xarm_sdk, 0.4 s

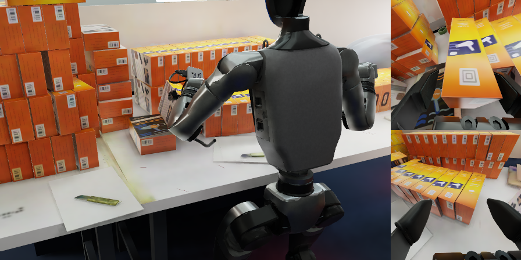R 229 -285 185, 90 33 -28, 33 -94 -6, 82. L 341 147 136, 91 1 -41, -13 -94 -31, 75. Camera -752 578 538, 84 -37 -40, -40 -92 0
right.set_servo_cartesian([228.5, -284.7, 185.0, -168.5, -73.6, 8.3])
right.set_gripper_position(850)
left.set_servo_cartesian([341.2, 147.4, 135.7, -142.8, -59.2, -41.2])
left.set_gripper_position(777)

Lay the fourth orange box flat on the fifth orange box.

right.set_servo_cartesian([228.6, -284.5, 185.2, -168.4, -73.6, 8.4])
left.set_servo_cartesian([340.0, 148.5, 134.2, -142.2, -58.8, -41.8])
left.set_gripper_position(788)
